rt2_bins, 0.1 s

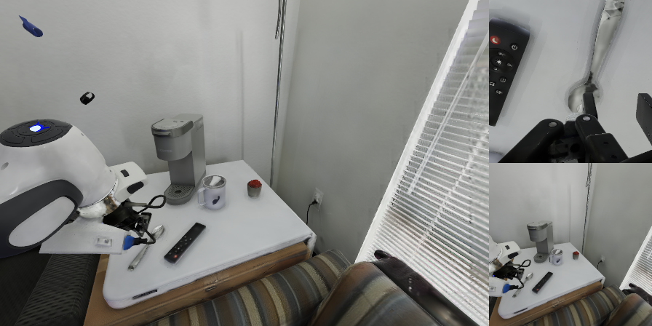R 504 71 98, 31 23 -92, -55 83 2, 37. Camera 338 -370 500, 76 48 -45, 55 -83 3

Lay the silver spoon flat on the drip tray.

0 127 128 126 128 128 128 150
